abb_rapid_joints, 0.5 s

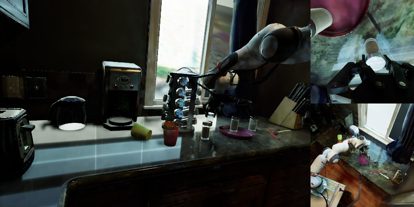R joints -22 55 -8 -67 9 138 -3, 733 -383 76, 22 -13 -97, 48 88 0, 46. Camera 80 583 349, 77 -60 -19, -60 -80 7
MoveAbsJ [-22.1,55.0,-8.0,-67.3,8.9,137.9,-2.9], vmax, fine, tool0;
g_MoveTo 46.2;

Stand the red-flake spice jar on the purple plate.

MoveAbsJ [-21.9,51.7,-8.3,-67.8,8.6,134.9,-2.8], vmax, fine, tool0;
g_MoveTo 3.6;
